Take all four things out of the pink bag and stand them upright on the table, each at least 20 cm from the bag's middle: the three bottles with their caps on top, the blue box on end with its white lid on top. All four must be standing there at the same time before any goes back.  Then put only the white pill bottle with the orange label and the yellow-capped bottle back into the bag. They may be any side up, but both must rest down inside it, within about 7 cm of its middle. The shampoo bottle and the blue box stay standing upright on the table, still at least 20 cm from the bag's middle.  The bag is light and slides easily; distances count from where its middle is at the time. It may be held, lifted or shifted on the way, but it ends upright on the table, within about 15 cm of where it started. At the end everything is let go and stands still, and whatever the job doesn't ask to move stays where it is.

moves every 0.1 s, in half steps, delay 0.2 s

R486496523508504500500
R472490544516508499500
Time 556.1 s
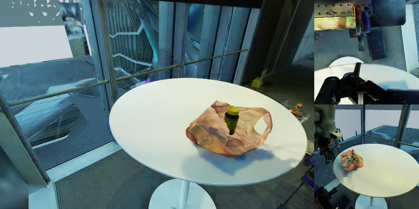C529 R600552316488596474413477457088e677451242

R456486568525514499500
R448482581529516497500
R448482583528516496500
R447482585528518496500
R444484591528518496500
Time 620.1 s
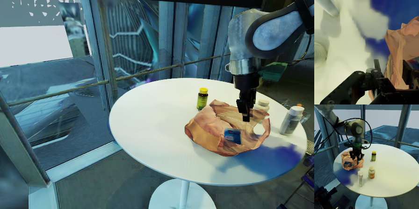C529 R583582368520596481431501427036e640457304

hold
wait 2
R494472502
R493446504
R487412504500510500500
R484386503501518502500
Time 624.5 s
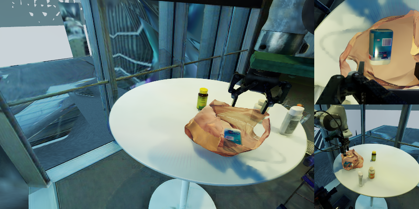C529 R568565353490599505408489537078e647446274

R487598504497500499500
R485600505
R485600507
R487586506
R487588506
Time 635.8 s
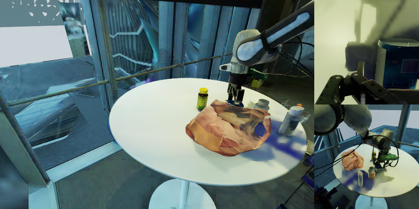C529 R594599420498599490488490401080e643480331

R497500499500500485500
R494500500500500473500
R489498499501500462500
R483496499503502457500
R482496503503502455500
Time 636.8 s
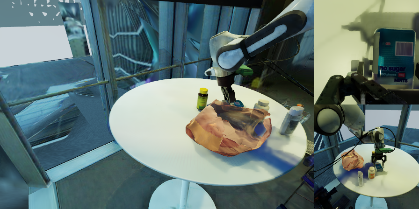C529 R591598420536593495490498401080e627487331

R505504509501506491494
R511502507499508496500
R514498504499508498500
R510498499499506498500
R505500496
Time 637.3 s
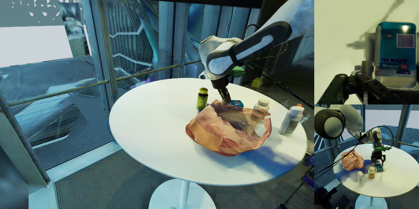C529 R590598422543590496489500401071e622493331

R501502496
R499502496
hold
R497500497498500501460
R497500499498500501460
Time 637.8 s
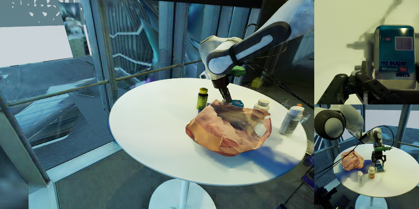C529 R591598422544590495487500401071e622493331

R497500499499500503460
R498500501501500502460
R500502500500500500460
R500502500500500500460
hold
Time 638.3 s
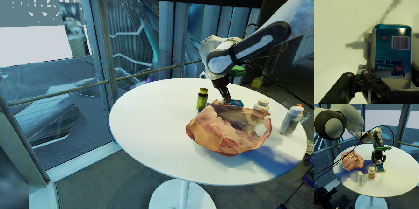C529 R591598421544590494487500401058e623493332

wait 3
R500490500499496509490
R500478500496494516490
R497466499492488530490
R497454497488482543490
R501446489486480550490
R504442484485478553490
R504448478486478555490
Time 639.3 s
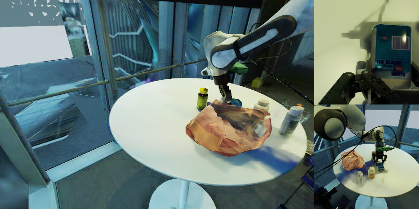C529 R589595424530595492493494400058e629490333

R501456475487476554490
R498466473487476554490
R498470473489476552490
R497474476489478552490
R495474478489478552490
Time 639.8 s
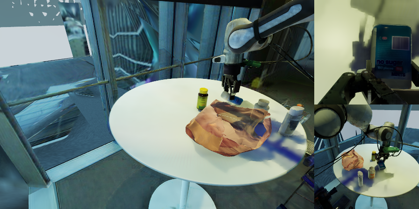C529 R590588424499599485509485402058e643483333

R494474481489478554490
R493476483489478554490
R493480485489478554490
R491486486489478554490
R490490486487478554490
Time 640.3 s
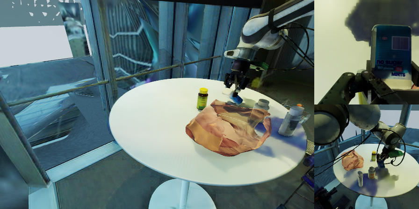C529 R590584422471592475525483405058e654483335

R486492490488478556490
R486492494488478556490
R485492498488478556490
R484492501487478559490
R482494503487478559490
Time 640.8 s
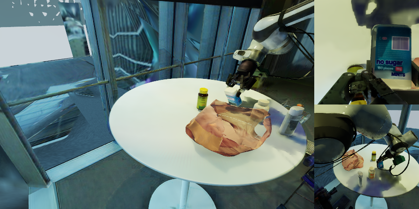C529 R591583420448577463542485410058e663490339

R481496506487478559490
R481498508489480558490
R480498508491482553490
R480500510493486546490
R482498510495490533490
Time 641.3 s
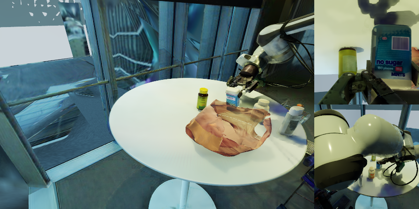C529 R591583419433554449556493418058e668506344

R482494510498494521490
R481492506502496512490
R478488505502496508490
R479486500502496506490
R480488498502496506490
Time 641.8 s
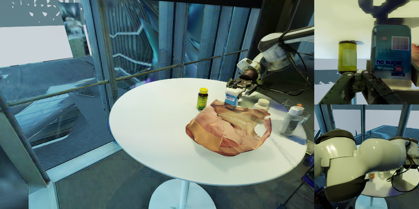C529 R591584420429545446559497419058e667517347

R485494498
R493502498
R501506497
R506506498
R506504498
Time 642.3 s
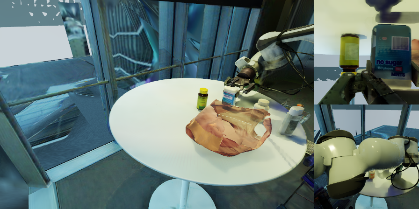C529 R588582420428543445561499420058e665518347

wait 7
R499504498
R499510498
R499514498
R499518498
R499520498
R499522498
